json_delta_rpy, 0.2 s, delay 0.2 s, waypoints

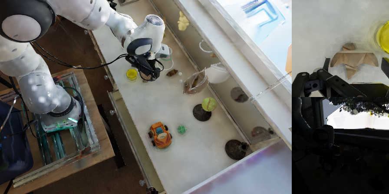R 444 -7 34, -15 -8 -99, -41 91 -1, 86. Camera 236 -462 877, 17 37 -91, 91 -42 0

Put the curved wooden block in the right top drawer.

{"arm": {"position": {"x": 4.2, "y": -0.9, "z": -0.4}, "rotation": {"roll": 0.0, "pitch": 0.0, "yaw": -0.1}, "grip": 0.38}}
